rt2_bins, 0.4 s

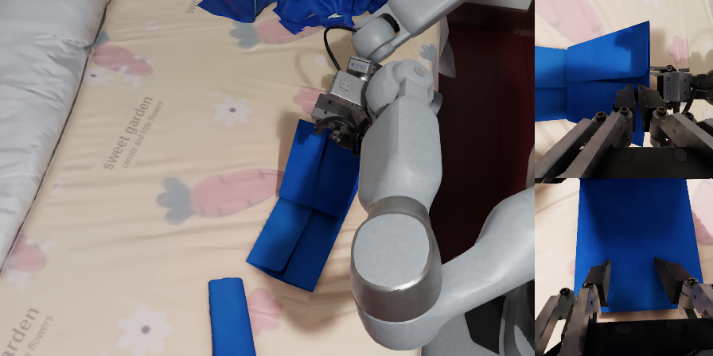R 442 -81 23, 4 71 -70, 100 -5 0, 51. L 440 -21 182, 40 -40 -82, -4 -91 42, 9. Camera 275 777 1005, 23 -60 -76, -93 -36 0

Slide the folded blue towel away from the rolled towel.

0 129 128 128 129 128 128 126 129 144 135 128 128 128 255
